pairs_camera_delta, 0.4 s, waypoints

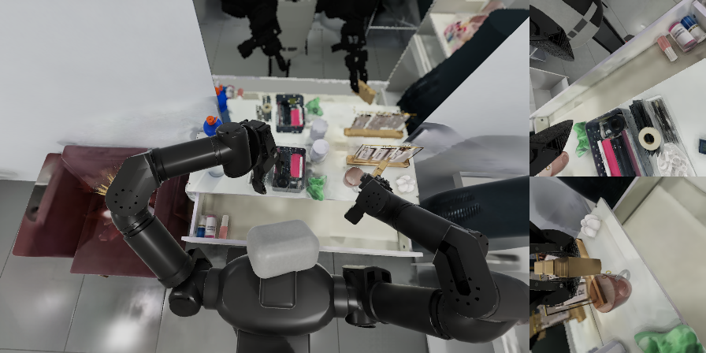R 416 13 932, 37 -16 92, -79 -57 22, 25. L 31 27 855, 23 59 77, 55 -73 40, 92. Camera 1018, 0 -36 -93

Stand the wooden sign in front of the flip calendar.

R: position x=+34 y=-37 z=+21 rotation rx=+2.6 ry=+5.0 rz=+16.9 grip=-25 | L: position x=+0 y=+0 z=+0
